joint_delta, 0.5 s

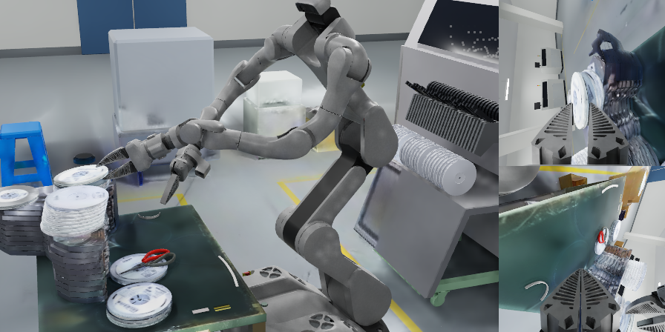R joints -57 -66 -32 -109 -59 5 9, 517 -161 95, 66 49 -57, 24 58 78, 0. L joints 28 -4 31 -81 83 1 -37, 723 -145 249, 78 -46 -43, -37 23 -90, 38. Base. Camera 1115 1725 939, -42 -84 -34, -90 45 0

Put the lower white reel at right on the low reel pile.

L531518498437500500473501 B500500500
